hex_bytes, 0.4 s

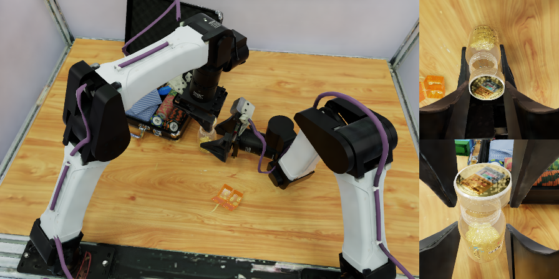R 2 663 445, -93 2 36, 36 3 93, 50. L 2 597 450, -17 98 9, 41 -2 91, 39. Camera 719, 0 84 55, 100 0 0

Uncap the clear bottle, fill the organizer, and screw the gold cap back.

800800800800800800EAF80680580080580C80AFFF
